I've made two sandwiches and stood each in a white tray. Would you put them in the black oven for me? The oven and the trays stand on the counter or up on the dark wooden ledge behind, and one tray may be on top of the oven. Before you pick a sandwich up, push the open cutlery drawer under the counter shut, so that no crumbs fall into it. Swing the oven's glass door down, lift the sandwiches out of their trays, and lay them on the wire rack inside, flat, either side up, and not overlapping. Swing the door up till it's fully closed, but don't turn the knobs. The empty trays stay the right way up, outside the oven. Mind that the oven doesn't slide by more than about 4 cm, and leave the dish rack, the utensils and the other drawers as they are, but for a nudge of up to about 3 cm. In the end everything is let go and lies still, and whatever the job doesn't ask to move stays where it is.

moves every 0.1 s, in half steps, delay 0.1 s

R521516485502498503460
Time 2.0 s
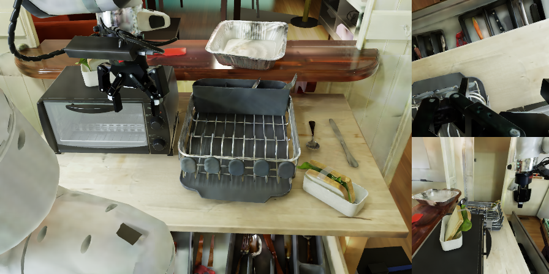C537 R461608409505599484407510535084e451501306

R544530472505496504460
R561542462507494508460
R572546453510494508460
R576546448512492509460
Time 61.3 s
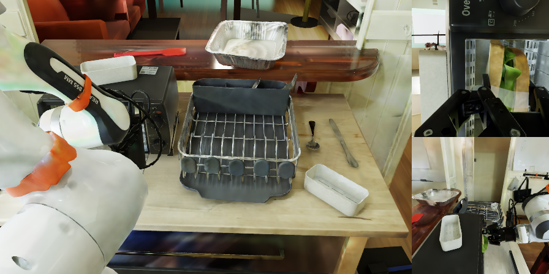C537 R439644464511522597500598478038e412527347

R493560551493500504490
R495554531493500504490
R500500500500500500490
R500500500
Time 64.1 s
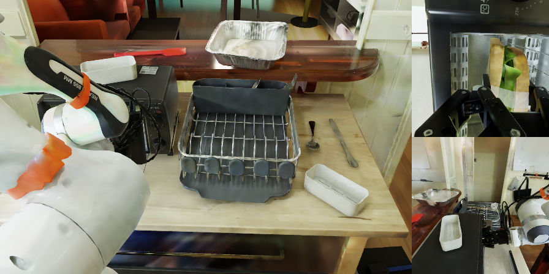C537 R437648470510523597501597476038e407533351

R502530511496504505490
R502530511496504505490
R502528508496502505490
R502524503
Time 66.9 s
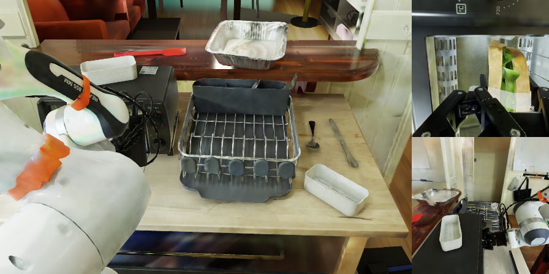C537 R437652472510526596498597474047e406536352

R500496469490500499500
R498496441479500501500
R497490416479500501500
R490478401485498502500
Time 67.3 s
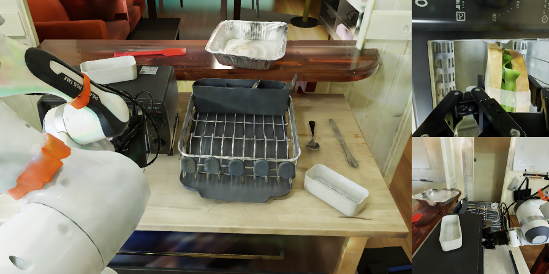C537 R438653468512530595498595470050e407534351

R489474395489496502500
R489472399494496501500
R492470412e533440438
R493468430
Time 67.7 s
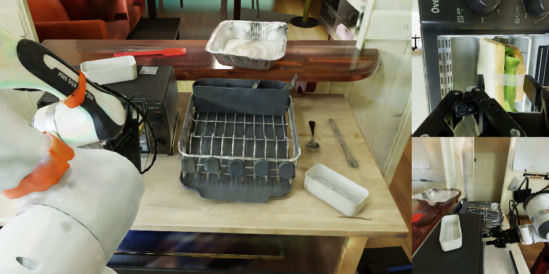C537 R438650455512536593498593464050e411525343

R497472455
R498474466
R501474474
R500474477
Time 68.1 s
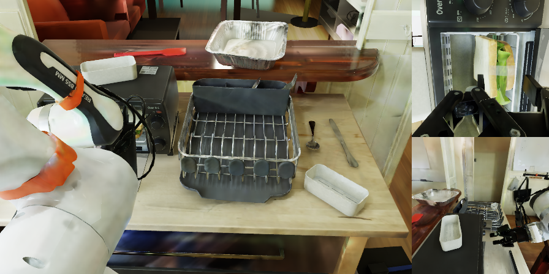C537 R437648447511538592498593462050e415519338

R499474479506498499500
R497476483506498499500
R498476485506498499500
R498476485507498500500
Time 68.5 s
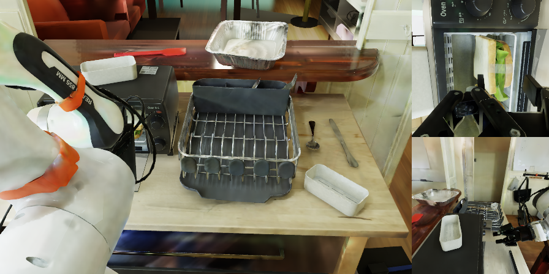C537 R437646443511538592498593462050e418516336

R499478487507500500500
R499480491507500500500
R499482498506500499500
R499484503506498499500
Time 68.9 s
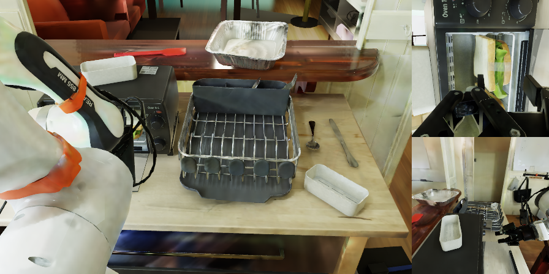C537 R437645440511538592498593462050e421514334

R499484505506500499500
R500486507506500499500
R498486508506498499500
R499488505
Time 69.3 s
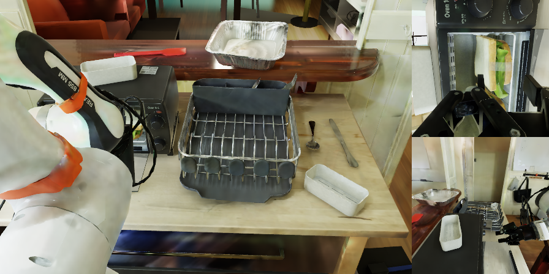C537 R437644440511537592498593463050e422514334

R499494503
hold
hold
hold
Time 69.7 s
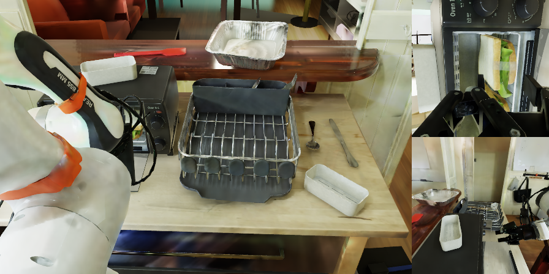C537 R437643441510535593498593464050e421514333

hold
R508510474499504498510
R515520447498508497510
R521528425498512497508
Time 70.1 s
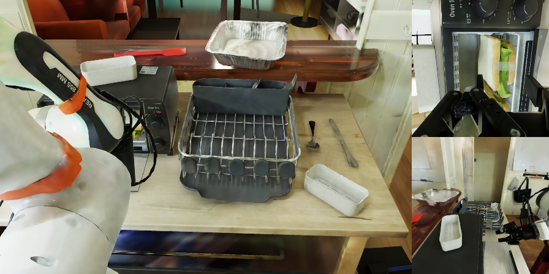C537 R437644440511536593498593464056e421514333

R521532411497512495500
R522532408497512495500
R520534409497512495500
R518536413495512496500e468512473
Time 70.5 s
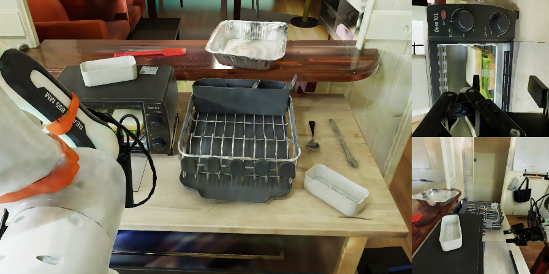C537 R441648427518537591498593463060e419514329

R517540418495510496500e459520473
R512550442493508497500
R508558463492504498500
R508558482492504498500
